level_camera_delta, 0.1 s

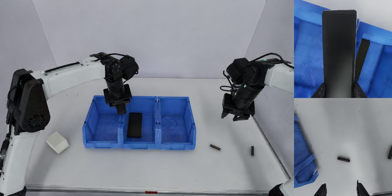R 317 508 473, -5 98 17, 95 10 -31, 41. L -113 526 563, 0 96 29, 96 -8 26, 38. Camera 675, 0 66 76, 100 0 0

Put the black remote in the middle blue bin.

R534520482489502500499 L544490496505514495490
